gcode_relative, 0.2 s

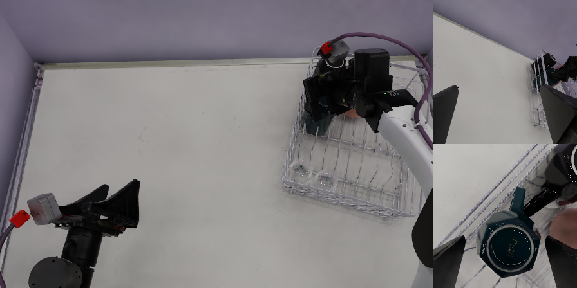R 537 -214 139, 67 30 -68, 42 -91 1, 88. L 281 237 256, 99 -16 5, -15 -77 62, 88. Camera 34 55 929, 44 -1 -90, -3 -100 -1

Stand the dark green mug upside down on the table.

T1 G91 G1 X0.8 Y0.5 Z0.9
